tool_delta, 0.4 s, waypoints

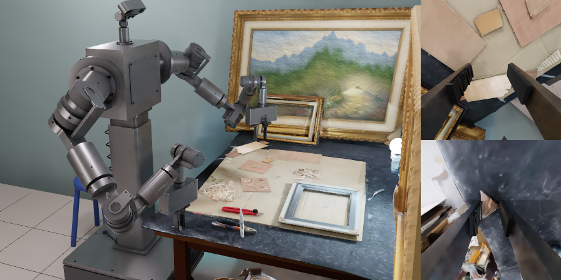R -117 871 1454, -1 100 0, 61 1 79, 25. L 261 776 2176, 0 100 0, -89 0 -45, 50. Camera 884, 0 34 94, 100 0 0

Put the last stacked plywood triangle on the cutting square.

R493604466494502555495 L500500500500500500499
